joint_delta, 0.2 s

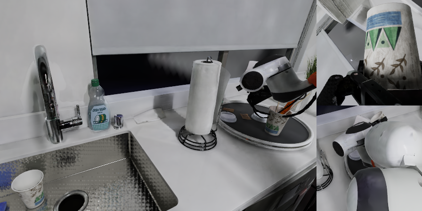R joints -33 37 28 -97 -123 127 85, 789 -246 189, 62 -74 -25, 44 60 -67, 78. Camera 134 561 449, 83 -35 -42, -37 -93 5

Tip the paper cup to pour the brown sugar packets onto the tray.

R497495502487488495515499
